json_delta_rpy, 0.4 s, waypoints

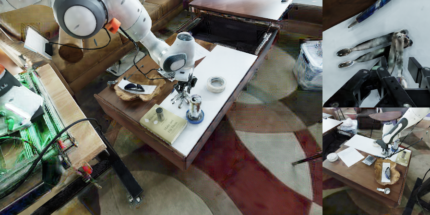R 646 -145 27, -1 0 -100, 97 -25 -1, 38. Camera 190 -613 746, 31 53 -79, 77 -63 -12

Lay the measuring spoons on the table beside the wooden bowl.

{"arm": {"position": {"x": -1.1, "y": 0.7, "z": -13.5}, "rotation": {"roll": -0.1, "pitch": 0.0, "yaw": 0.1}}}
